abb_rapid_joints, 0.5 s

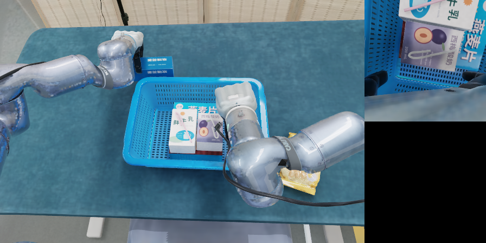R joints 74 -105 35 -114 5 103 -79, 373 -36 129, -3 19 -98, 99 17 0, 97, tips -12 73 136, -19 156 139, -24 80 87, -36 83 68, -53 81 63. L joints -64 -96 -46 -56 -18 47 98, 582 216 100, -5 -19 -98, 99 12 -7, 46, tips 3 90 122, 19 130 142, 23 75 89, 35 81 71, 51 82 61. Camera 3 -1 712, 53 10 -84, 8 -99 -7
T_ROB_R: MoveAbsJ [74.2,-105.2,34.5,-113.7,4.7,102.7,-79.1], vmax, fine, tool0;
T_ROB_R: g_MoveTo 96.8;
T_ROB_R: Set_thumb [-11.8,72.8,136.1];
T_ROB_R: Set_index [-19.0,155.9,139.0];
T_ROB_R: Set_middle [-23.8,79.8,86.5];
T_ROB_R: Set_ring [-35.5,82.7,67.9];
T_ROB_R: Set_little [-52.9,81.3,63.2];
T_ROB_L: MoveAbsJ [-64.0,-96.1,-46.3,-56.4,-18.4,47.1,98.2], vmax, fine, tool0;
T_ROB_L: g_MoveTo 46.1;
T_ROB_L: Set_thumb [2.8,90.2,122.4];
T_ROB_L: Set_index [19.2,130.1,142.4];
T_ROB_L: Set_middle [23.0,75.4,88.7];
T_ROB_L: Set_ring [34.7,81.2,71.0];
T_ROB_L: Set_little [50.7,81.7,61.0];

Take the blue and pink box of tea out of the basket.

T_ROB_R: MoveAbsJ [80.4,-112.2,41.6,-103.9,9.0,106.7,-78.8], vmax, fine, tool0;
T_ROB_R: g_MoveTo 102.4;
T_ROB_R: Set_thumb [-11.8,72.9,136.0];
T_ROB_R: Set_index [-19.0,155.8,139.1];
T_ROB_L: MoveAbsJ [-61.9,-102.5,-44.4,-45.5,-12.0,38.2,94.4], vmax, fine, tool0;
T_ROB_L: g_MoveTo 0.0;
T_ROB_L: Set_thumb [2.8,90.1,122.5];
T_ROB_L: Set_index [19.2,130.0,142.3];
